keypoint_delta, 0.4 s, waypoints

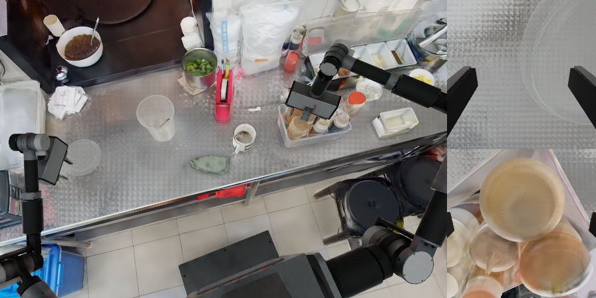R 285 956 484, 0 100 -1, -93 1 38, 81. L -598 1093 329, 0 100 1, 12 -1 99, 56. Base. Camera 1157, 0 93 36, 100 0 0

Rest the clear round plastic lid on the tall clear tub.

R500500500504500498496500502 L505544504499501479503500516
